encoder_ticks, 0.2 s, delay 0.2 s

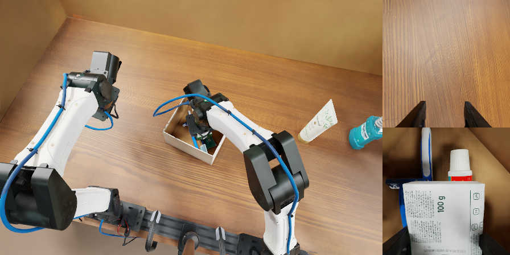R joints 43 120 87 -43 3 10, 340 47 48, 22 12 -97, 52 -85 1, 51. L joints 7 78 63 -57 -24 -73, 281 351 169, 23 43 -87, 97 -14 19, 34. Camera -19 -14 832, 40 11 -91, 25 -97 0
2538,3409,3042,1556,2087,2165,51,2124,2935,2769,1399,1774,1219,34

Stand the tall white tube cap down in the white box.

2538,3405,3036,1565,2087,2165,64,2124,2935,2769,1399,1774,1219,35
